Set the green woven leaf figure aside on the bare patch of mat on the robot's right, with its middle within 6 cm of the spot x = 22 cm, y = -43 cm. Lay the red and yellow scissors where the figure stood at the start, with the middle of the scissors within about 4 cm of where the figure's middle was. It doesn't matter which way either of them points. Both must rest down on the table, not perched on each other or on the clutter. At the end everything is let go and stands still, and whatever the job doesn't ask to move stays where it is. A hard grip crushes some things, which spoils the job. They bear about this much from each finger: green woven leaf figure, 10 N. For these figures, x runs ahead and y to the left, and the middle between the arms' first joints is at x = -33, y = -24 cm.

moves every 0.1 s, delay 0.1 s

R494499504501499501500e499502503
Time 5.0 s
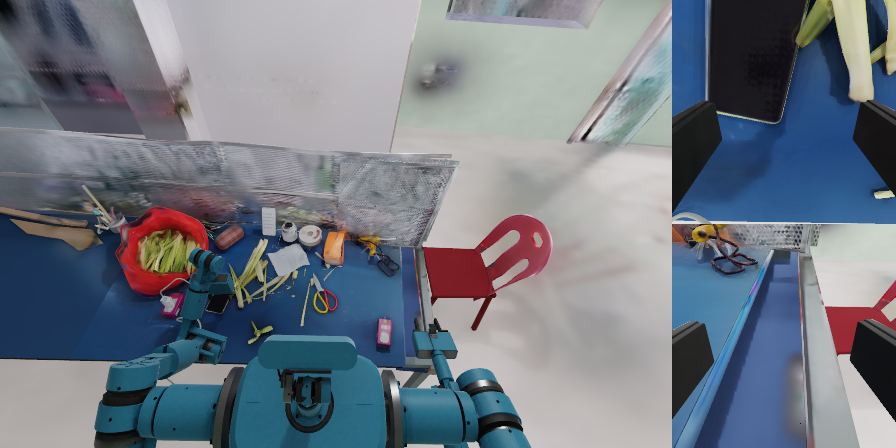C549 R602790376502538593600498499072e602771232 L392789397500600500600500502073e385763342

R480493517505497503500e498507513 L501501499
R456486531509493507500e494514526 L501501498
R432478542512489510500e491519538
R410469548515485512500e488521551
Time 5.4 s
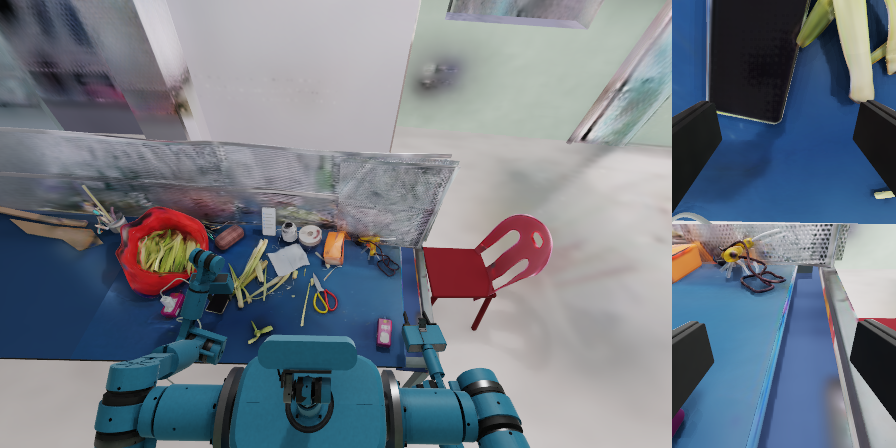C549 R577784391484523596599510514072e599777245 L392789397500600500600500502073e385763342

R389458548517480513500e485521561
R371447541518476513500e482518571
R357439526519471512500e480512579
R348437506519465510500e478505585
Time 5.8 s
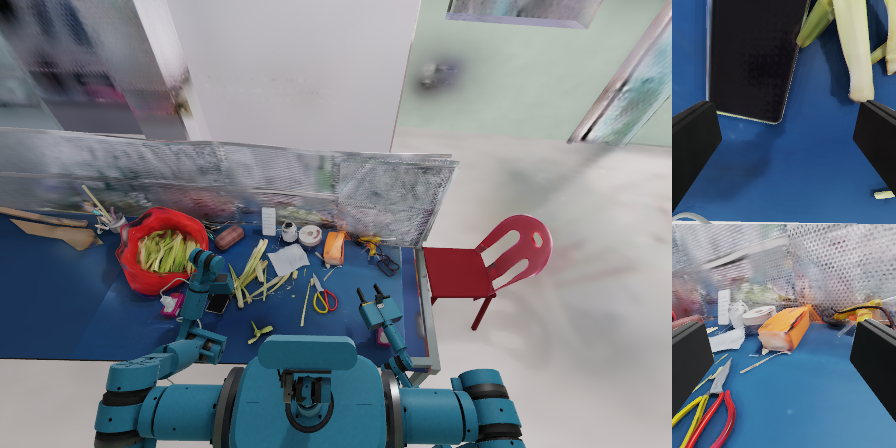C549 R525764404451495587585520549072e592782270 L392789397500600500600500502073e385763342

R347442484517461506500e477496589
R354454462515459501500e476486591
R368473444513458494500e475476588
R389496436512459487500e474467584
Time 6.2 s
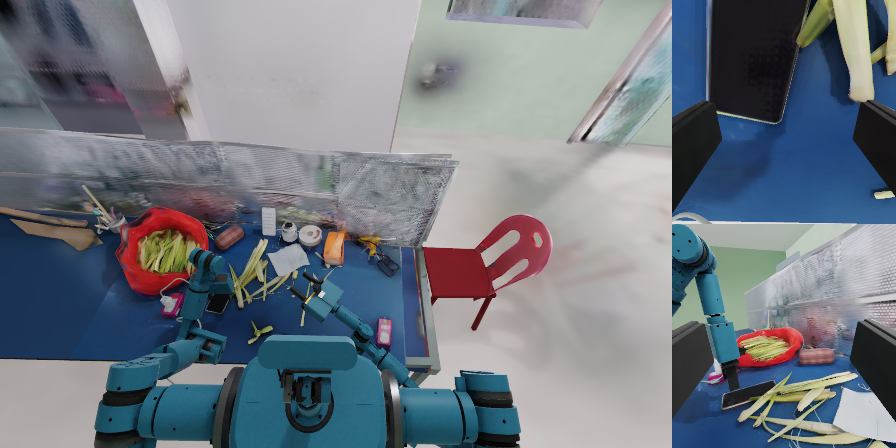C549 R460746388409480537536507593072e581777307 L392789397500600500600500502073e385763342

R414521437510461481500e474460577
R442541447508466476500e476454569
R468553464508473472500e478451560
R490558483507479469500e479451550
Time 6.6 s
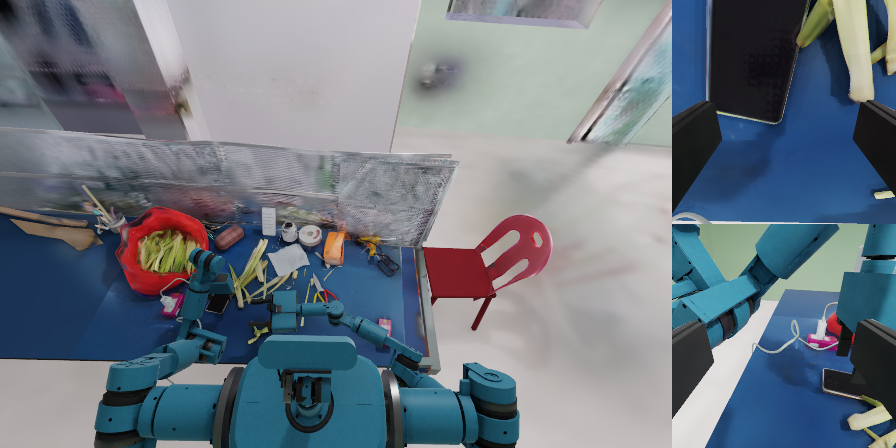C549 R431763362402513483483494598072e571760336 L392789397500600500600500502073e385763342

R508554501506485469500e481453541
R518545514506491473500e484458532
R522534520505495477500e488465523
R520522519504497483500e491474516
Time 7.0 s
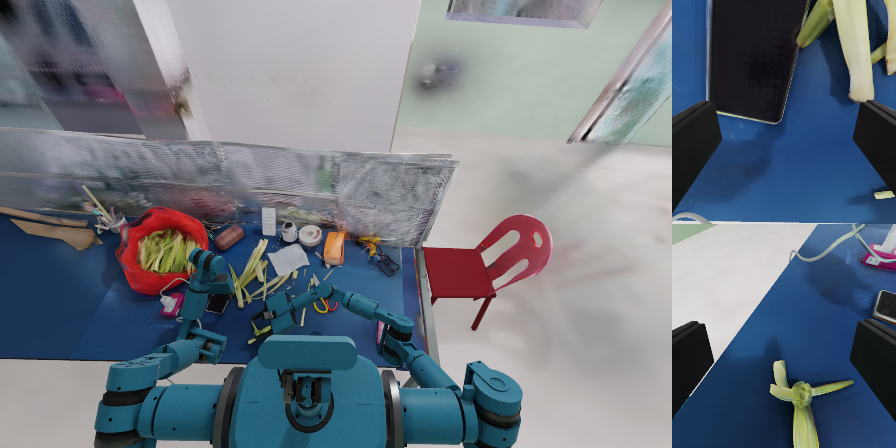C549 R437785364421553470464499593072e564743351 L392789397500600500600500502073e385763342

R512510514503499491500e495484509
R505502507501500497500e499494504
R502499504
R501498503
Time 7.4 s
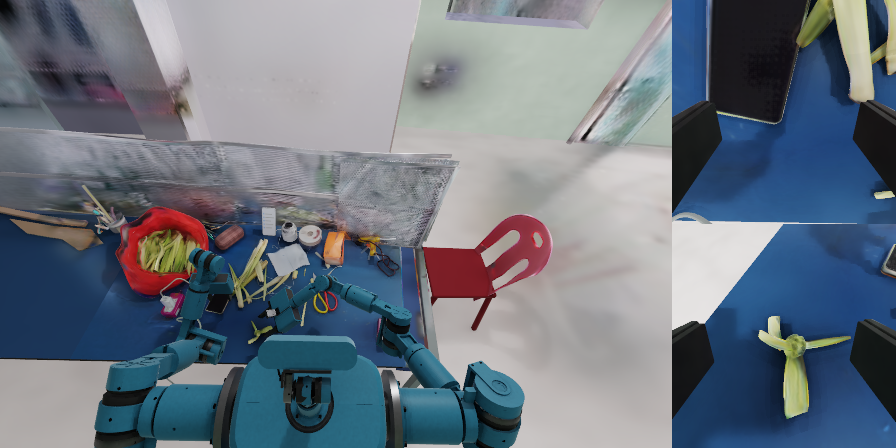C549 R440788367426560471463500593072e562738354 L392789397500600500600500502073e385763342

R501498502
R502499502
R502499503
R501499502
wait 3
R499510500500500497500e494497499
R498532501502500492500e481491497
R498544505505499489500e473488495
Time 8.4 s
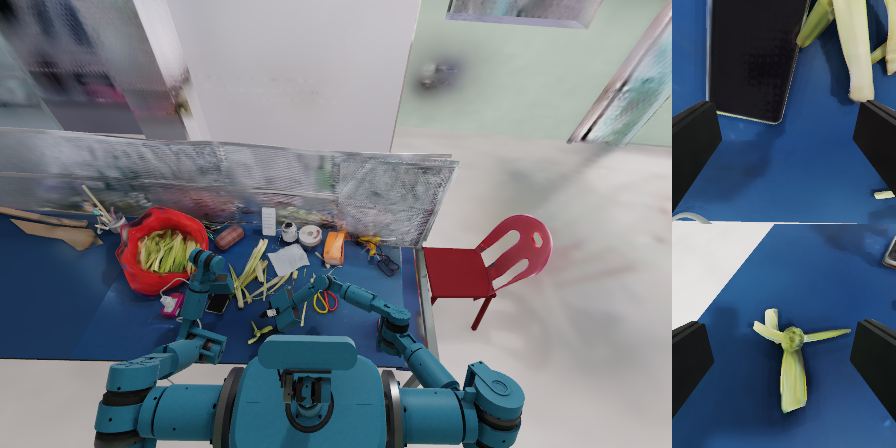C549 R440795368430565471463501593072e559737353 L392789397500600500600500502073e385763342

R500533508505500491500e477490495
R500513504502500496500e491496497
hold
hold
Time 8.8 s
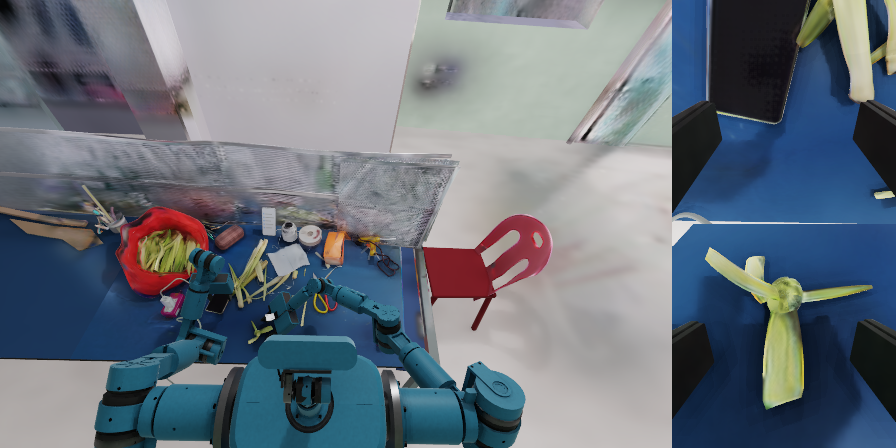C549 R440803370435571474463500593072e553734352 L392789397500600500600500502073e385763342

hold
hold
R500504500500500501462
R499507500500501501462
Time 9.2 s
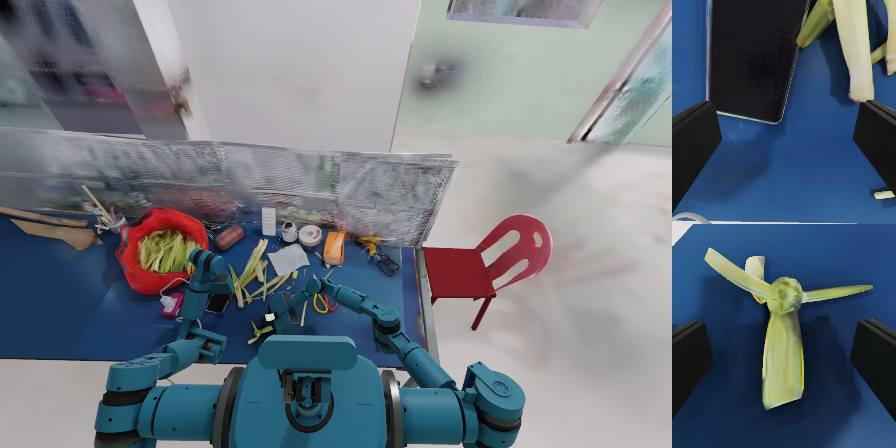C549 R440804370435571474462499593059e552734352 L392789397500600500600500502073e385763342

R499506500500501500476
R500503500500500500491
R500501500500500500478
R500501500500500500480
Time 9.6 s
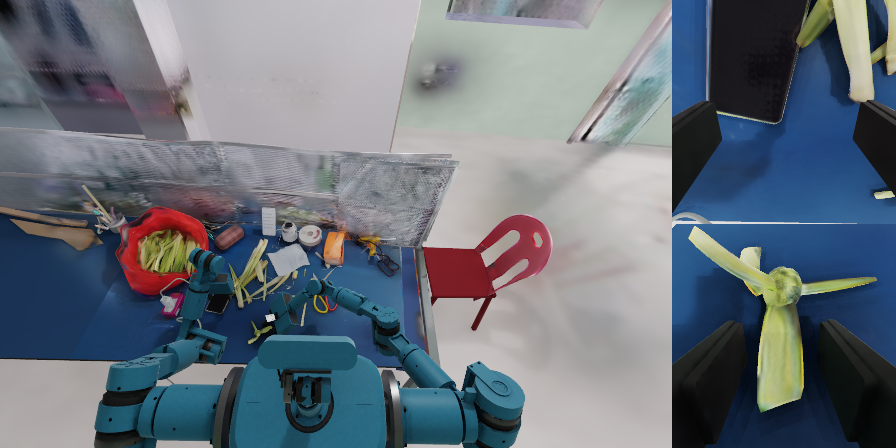C549 R440805370434571474463499593025e552735351 L392789397500600500600500502073e385763342

R500500500500500500492
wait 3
R500499500
R500497500
R500491500
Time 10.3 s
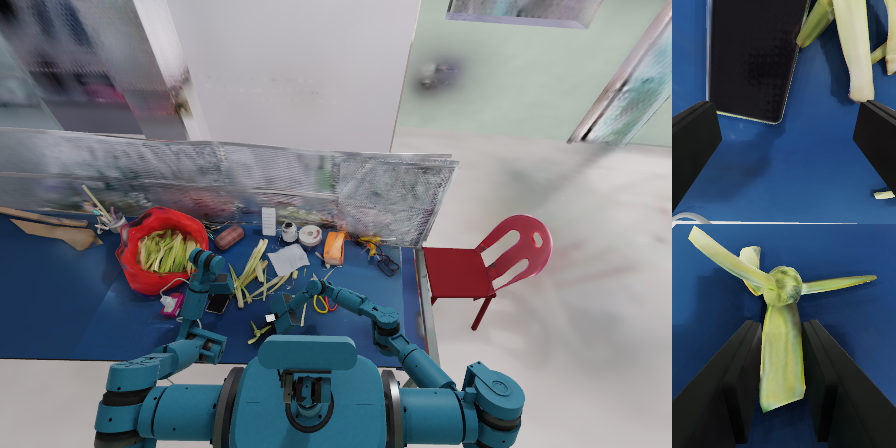C549 R439804370434571474463500593020e553734352 L392789397500600500600500502073e385763342

R500487500
R500490501
R501490501
R500487500
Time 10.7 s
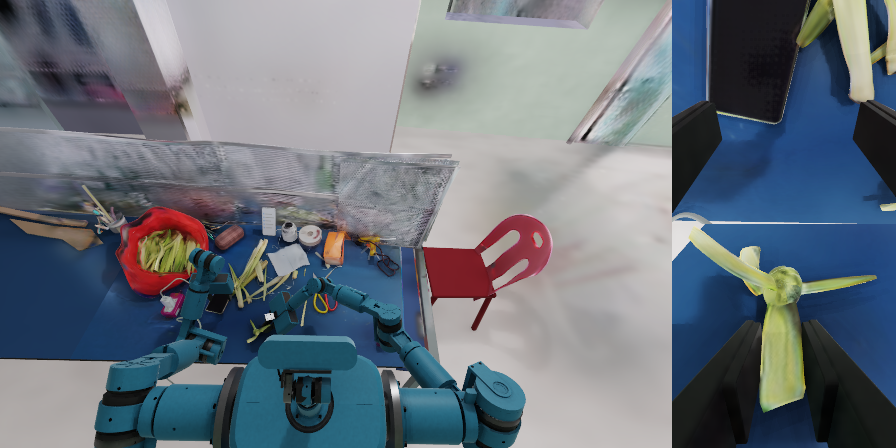C549 R439800370434571474463500593020e554732354 L392789397500600500600500502073e385763342

R500486501
R500490501
R500490501
R501488500
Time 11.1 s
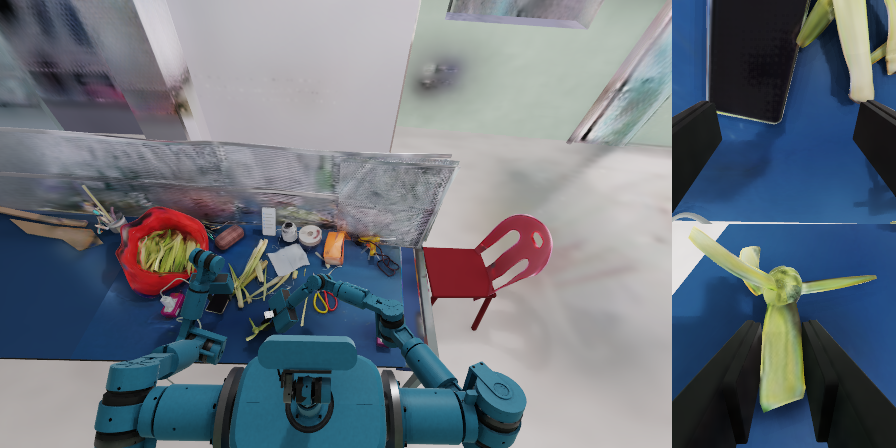C549 R439795370434571474463500593020e556730356 L392789397500600500600500502073e385763342

R501492500
R500498501
hold
hold
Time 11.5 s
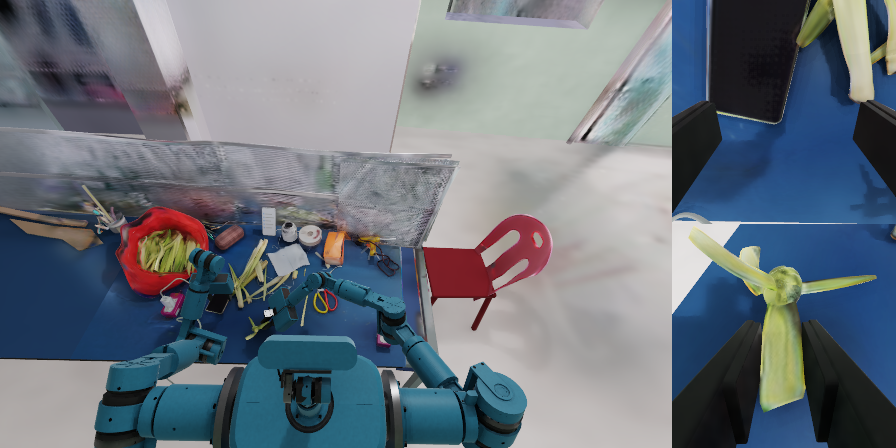C549 R440793370434571474463500593020e557729357 L392789397500600500600500502073e385763342

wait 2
R500498501500500501500e502500501
R499494505500501504500e507501502
R499490510500503508500e515504504
R500485515500505511500e522506506
R503481521500507513500e528507507
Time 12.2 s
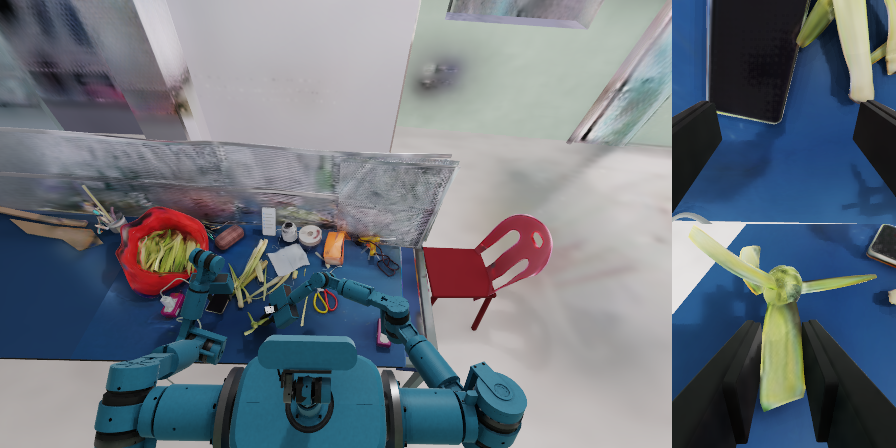C549 R439788374426563478467495594020e564730359 L392789397500600500600500502073e385763342

R508478528500509514500e535508507
R514475535500512515500e540508506
R522474541500515515500e546508505
R533477546500518513500e551508503
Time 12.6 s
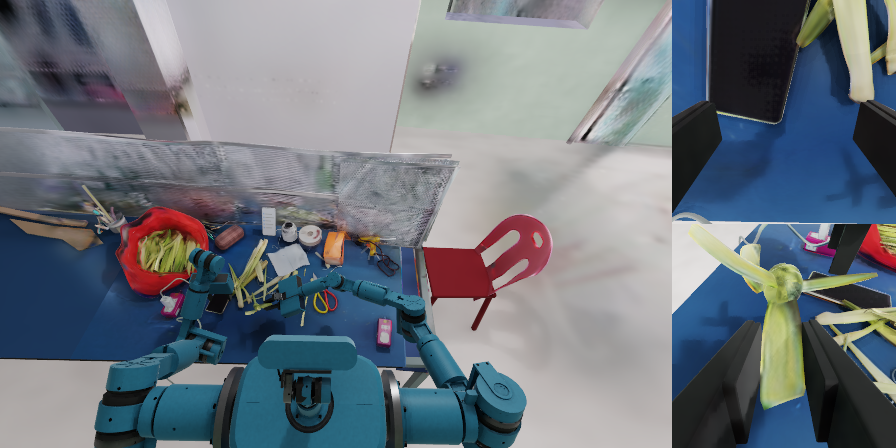C549 R444776389410543493487489599020e580733361 L392789397500600500600500502073e385763342

R543482550499520511500e554508500
R554488552498521508500e555506497
R564496551497523505500e557505493
R572505547496524502500e558503490
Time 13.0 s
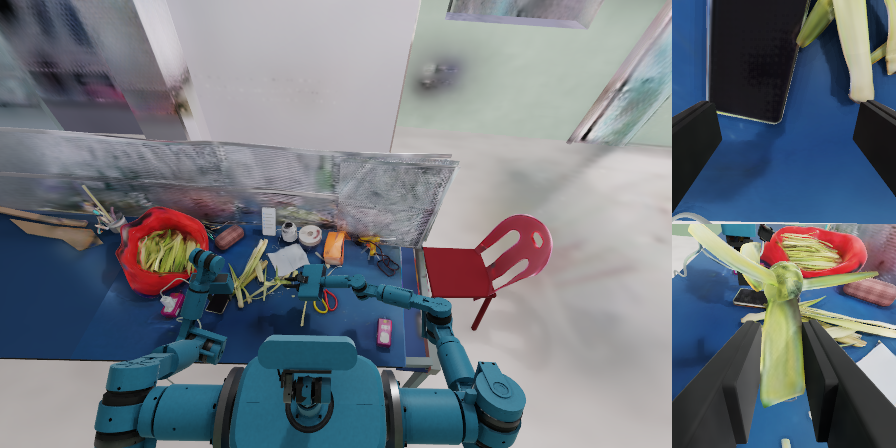C549 R466770412408531524522491597020e603736359 L392789397500600500600500502073e385763342

R579515539495523498500e557501487
R584523529493521494500e555498484
R586529519492520492500e552496482
R583533506490518491500e548496480
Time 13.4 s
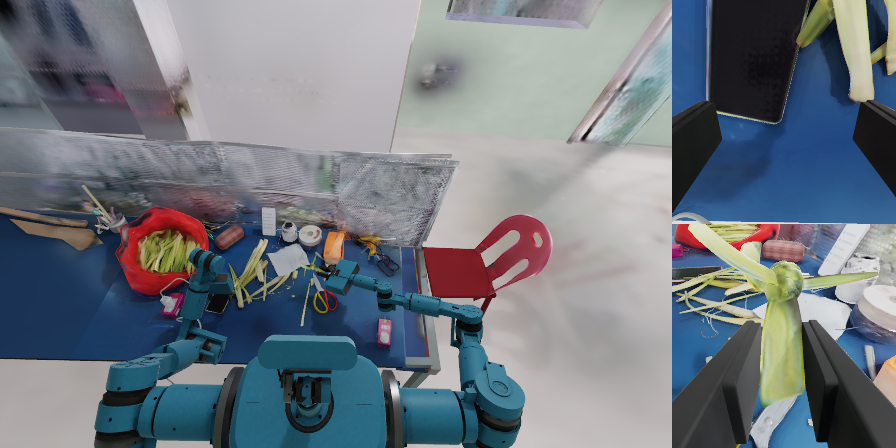C549 R507781425426543551556497583020e629736352 L392789397500600500600500502073e385763342

R579535495489514489500e544495479
R573534486489511488500e539494479
R565531480490509489500e534494480
R554526478491507491500e528494482
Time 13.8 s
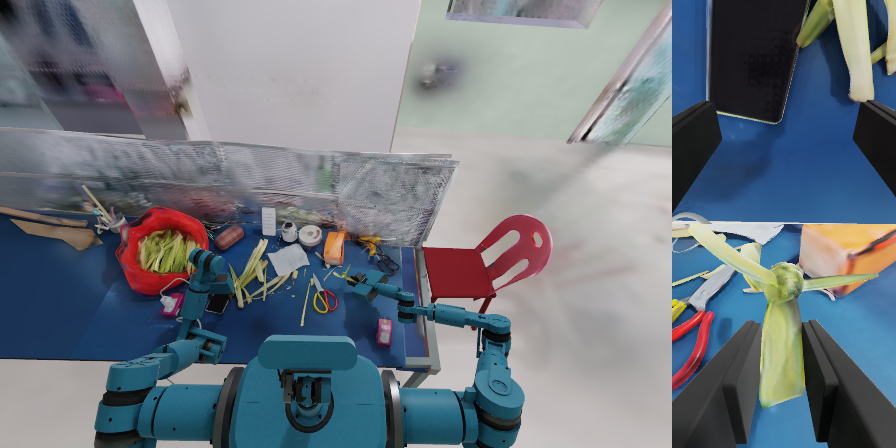C549 R534794420442561554567499574020e643734345 L392789397500600500600500502073e385763342

R543521479492505492500e522495485
R531514483494503494500e515496489
R517507489496502497500e509497494
R506503496e503499498
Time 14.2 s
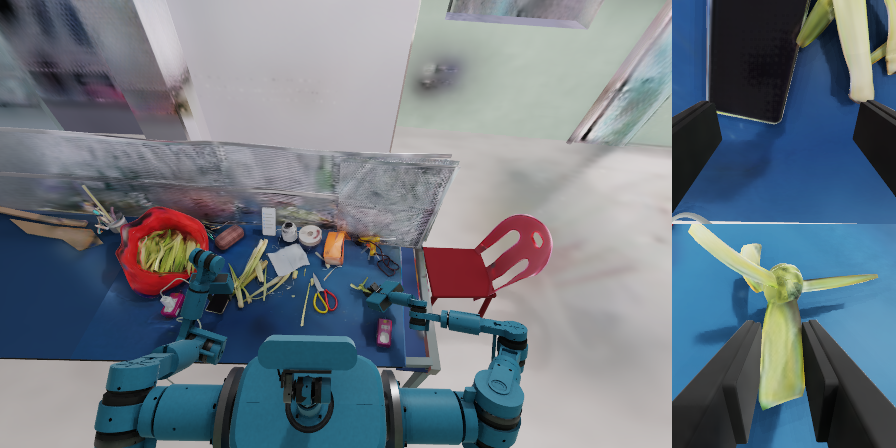C549 R548801412451571550571500570020e651732340 L392789397500600500600500502073e385763342

hold
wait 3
R500502500
R500505500
R501507500
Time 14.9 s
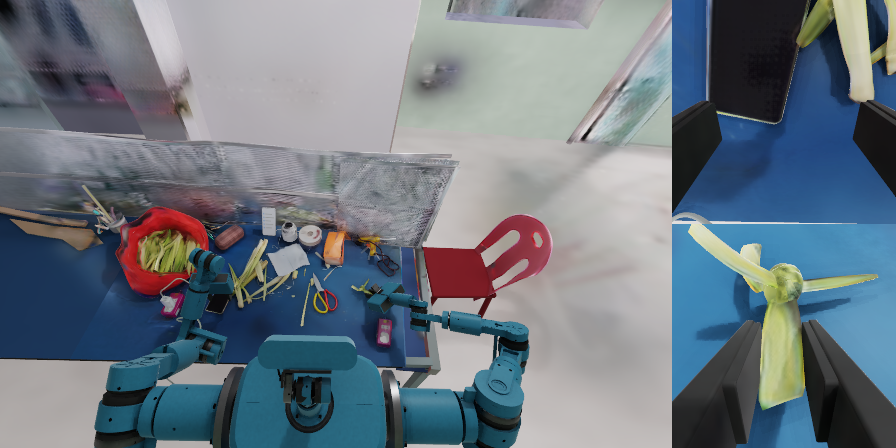C549 R548802412451572550571500570020e651733339 L392789397500600500600500502073e385763342

R501507500
R500506500e498510494
R499505500e498511494
R499505499
